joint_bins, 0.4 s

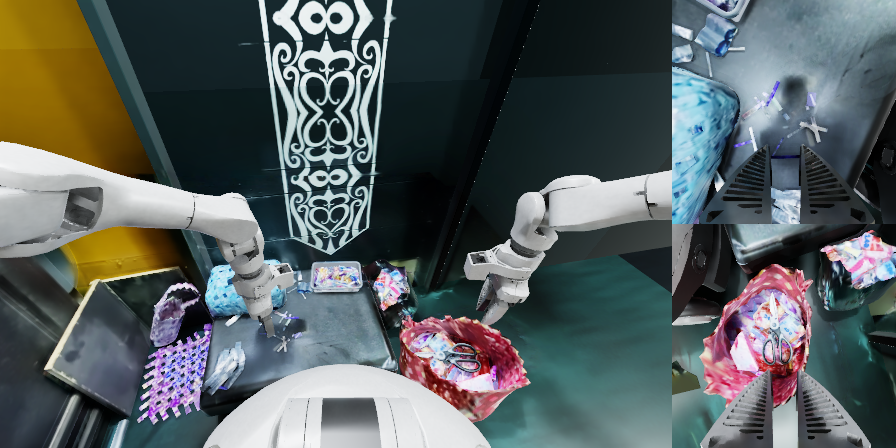R joints 56 -61 -140 -99 31 -32 45, 456 -371 340, 0 0 -100, 99 -13 0, 33. L joints -35 38 121 -87 -74 55 -11, 467 216 261, 0 0 -100, -85 -52 0, 39. Base. Camera 44 24 971, 78 0 -62, 0 -100 0

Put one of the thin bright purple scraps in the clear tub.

128 128 128 128 128 128 128 76 126 123 116 124 115 133 149 78 128 128 128
